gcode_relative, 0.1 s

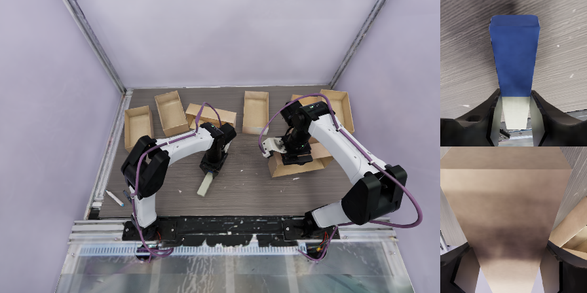R 237 -256 156, -4 2 -100, 99 16 -3, 61. L 218 73 44, -1 1 -100, -43 -90 -1, 31. Camera -113 16 856, 49 2 -87, 0 -100 -3

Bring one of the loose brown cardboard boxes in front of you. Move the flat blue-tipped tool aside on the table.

T1 G91 G1 X-2.8 Y20.4 Z0.0 A-0.1 B0.0 C-0.5 S19.1
T2 G91 G1 X15.1 Y3.0 Z0.2 A0.1 B-0.2 C10.0 S0.0
